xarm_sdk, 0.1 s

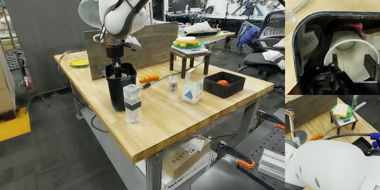R 685 223 114, 9 -5 -100, -92 39 -10, 50. Camera 1 554 420, 73 -50 -46, -58 -82 -4
arm.set_servo_cartesian([684.9, 222.8, 113.5, -174.5, -0.5, -113.1])
arm.set_gripper_position(482)

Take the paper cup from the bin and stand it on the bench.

arm.set_servo_cartesian([687.6, 222.3, 104.6, -174.1, -0.2, -113.1])
arm.set_gripper_position(491)
